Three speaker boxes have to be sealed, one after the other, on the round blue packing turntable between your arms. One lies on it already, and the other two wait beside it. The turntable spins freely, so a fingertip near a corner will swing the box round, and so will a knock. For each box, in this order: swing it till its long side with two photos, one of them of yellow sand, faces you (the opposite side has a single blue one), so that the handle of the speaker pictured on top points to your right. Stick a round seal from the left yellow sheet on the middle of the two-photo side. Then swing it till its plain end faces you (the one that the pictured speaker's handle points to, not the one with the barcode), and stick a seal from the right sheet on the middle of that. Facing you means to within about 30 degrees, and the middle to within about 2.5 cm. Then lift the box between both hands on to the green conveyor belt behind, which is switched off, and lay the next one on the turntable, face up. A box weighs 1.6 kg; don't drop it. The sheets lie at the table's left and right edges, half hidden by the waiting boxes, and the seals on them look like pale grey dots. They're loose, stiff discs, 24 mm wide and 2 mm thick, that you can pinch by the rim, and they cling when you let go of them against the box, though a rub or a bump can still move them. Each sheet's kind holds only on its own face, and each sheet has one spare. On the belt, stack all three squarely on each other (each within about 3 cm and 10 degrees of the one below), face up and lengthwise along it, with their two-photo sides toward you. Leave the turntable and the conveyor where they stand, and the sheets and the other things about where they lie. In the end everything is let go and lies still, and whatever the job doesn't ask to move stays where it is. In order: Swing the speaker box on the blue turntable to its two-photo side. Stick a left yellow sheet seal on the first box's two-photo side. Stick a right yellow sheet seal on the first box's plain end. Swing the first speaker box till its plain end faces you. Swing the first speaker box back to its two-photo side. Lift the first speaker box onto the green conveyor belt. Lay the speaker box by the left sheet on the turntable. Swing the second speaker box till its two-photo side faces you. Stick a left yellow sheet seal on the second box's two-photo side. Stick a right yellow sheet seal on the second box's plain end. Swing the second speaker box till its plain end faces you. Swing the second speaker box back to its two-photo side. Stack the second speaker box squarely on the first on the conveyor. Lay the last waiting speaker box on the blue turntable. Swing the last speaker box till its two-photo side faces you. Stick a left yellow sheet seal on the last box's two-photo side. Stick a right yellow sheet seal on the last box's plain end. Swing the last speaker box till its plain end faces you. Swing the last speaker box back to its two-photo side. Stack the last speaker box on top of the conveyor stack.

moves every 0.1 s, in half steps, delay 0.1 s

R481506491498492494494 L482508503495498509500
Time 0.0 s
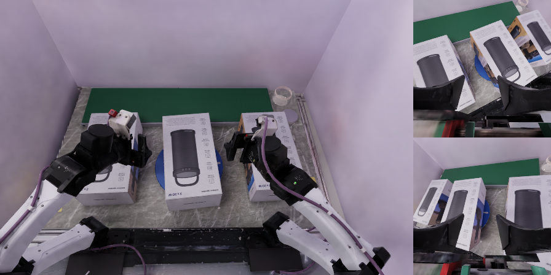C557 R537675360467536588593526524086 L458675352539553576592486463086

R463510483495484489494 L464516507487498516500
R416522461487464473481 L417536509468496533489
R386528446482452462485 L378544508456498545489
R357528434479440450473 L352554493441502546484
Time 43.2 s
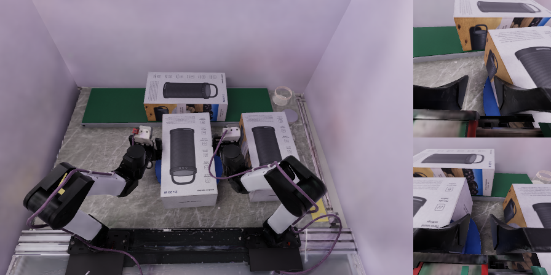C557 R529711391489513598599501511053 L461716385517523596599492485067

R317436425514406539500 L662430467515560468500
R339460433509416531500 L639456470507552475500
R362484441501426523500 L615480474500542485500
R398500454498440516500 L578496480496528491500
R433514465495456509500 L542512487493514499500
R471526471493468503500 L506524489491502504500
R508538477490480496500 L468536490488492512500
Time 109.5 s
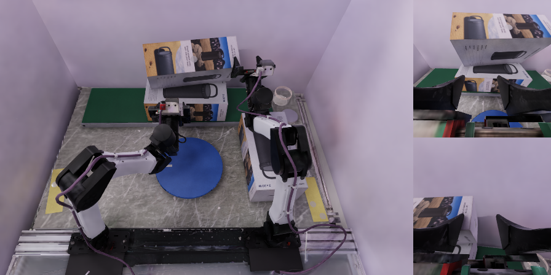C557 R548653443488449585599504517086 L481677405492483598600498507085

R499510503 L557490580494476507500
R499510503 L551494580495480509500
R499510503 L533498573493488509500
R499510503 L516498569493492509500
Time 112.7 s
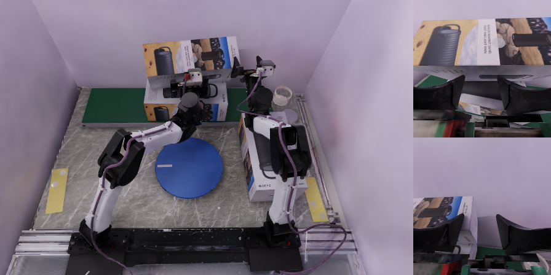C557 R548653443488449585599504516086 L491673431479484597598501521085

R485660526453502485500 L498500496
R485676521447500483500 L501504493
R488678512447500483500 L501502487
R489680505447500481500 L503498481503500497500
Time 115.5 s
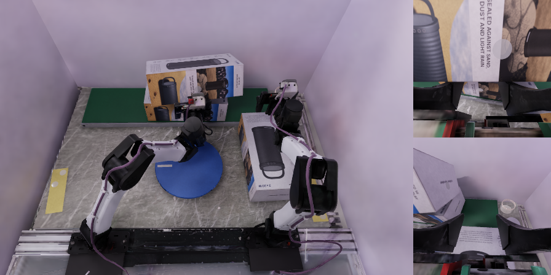C557 R573683422488506599599503512086 L495689418481486597598500520085

R500362494543498499500 L495478483515498485500
R500390494537498500500 L493482483515498485500
R500434496526498500500 L494484485515500485500
R501474502513500501500 L495484487515500485500
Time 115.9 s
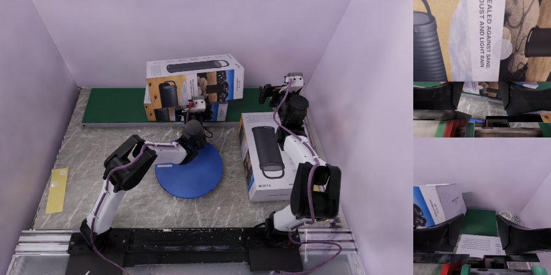C557 R573667421487491599599500513086 L495692417480486597598501520085

R501494502 L494480490515500485500
R499504503 L492480492515500483500
R500510504 L491480493515500483500
R500514504 L491480495515500483500
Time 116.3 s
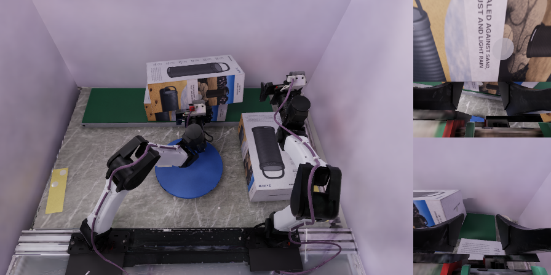C557 R573663421486485598599499514086 L496696416480487597598501520085

R500518504 L490486496513500486500
R499520503 L488494498512498488500
R499518503 L488494498511498489500
R499516503 L489490500511498489500
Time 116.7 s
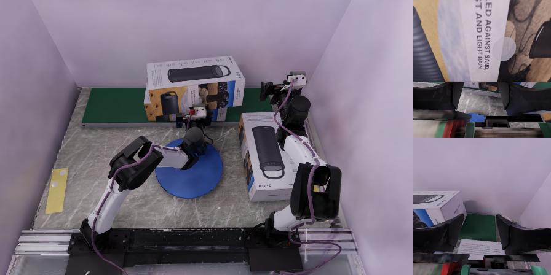C557 R573663421486485598599499514086 L496701415480488597598502520085

R498514501 L488480498511500491500
R498512501 L490468496511500491500
R499510498 L494462490511500491500
R499508498 L494460485512500493500
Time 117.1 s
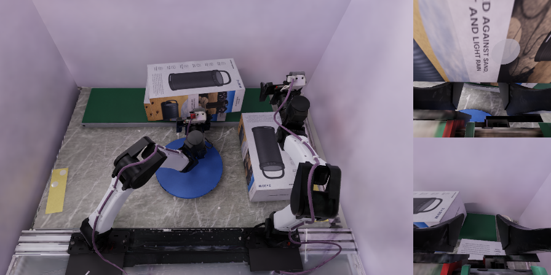C557 R573663422486485598599500514086 L495709415479491597598505521085

R499508498 L498462479510500494500
R499508498 L498466475510500494500
R499508498 L498464475510500494500
R500508500 L499462477510500494500
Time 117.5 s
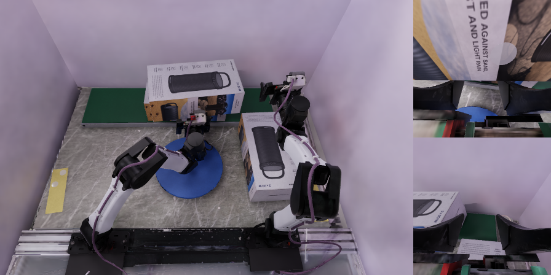C557 R573664422486486598599500514086 L495710414479492597598505522085

R500504500 L498462479508500494500
L497464482508500494500
L494464485507500495500
L494464485507498497500
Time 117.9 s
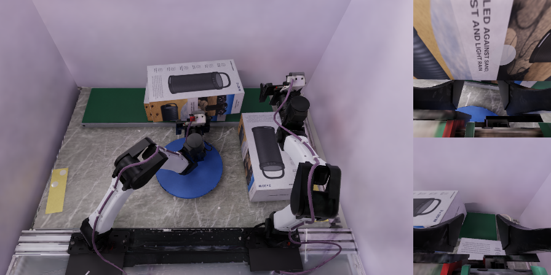C557 R573665422486487598599500514086 L495710413479491597598504521085

L496466484507500497500
L496466484507500497500
L495466487507498495500
L498470490505500496500
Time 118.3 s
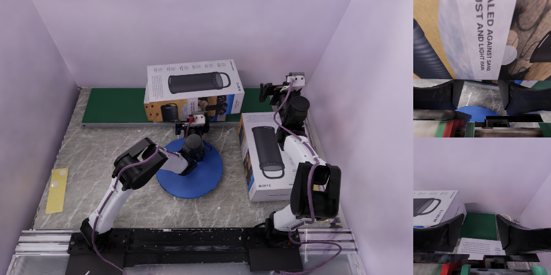C557 R573665422486487598599500514086 L494709412479490597598504522085

L500474496
L500478500
L501482502
L503484503
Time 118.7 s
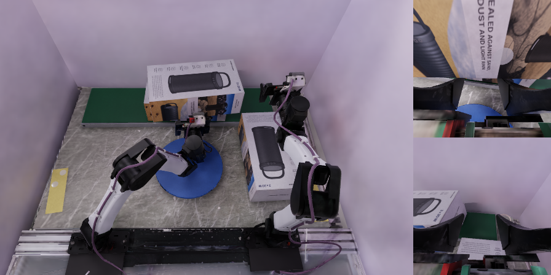C557 R573665422486487598599500514086 L494707411479489597597504522085

L503486503
L503486503
L503486503
L503488503
L503488503
L503488503
L503488503
L503488503
L503488503
L503488503
L503488503
L503490503
L503490501
L503490503
L503492501
L503492501
L503492501
L503492501
L503492501
L503494501
L503494501
L503494501
L501494502
L501494502
L501494502
L501494502
L501496502
L501496502
R492510490500490500500 L503496492
R486520482499480498500 L505498481
R470546460497456497488 L509498455
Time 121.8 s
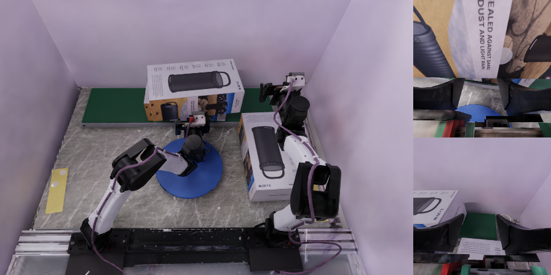C557 R573665421485487598599500515086 L495706411479489597598504521085

R457566440497434497488 L512500430
R438578430497418497484 L489496418499492498495
R420580427497406499492 L464500413496484500495
R397586450499406498490 L414502430491472504488
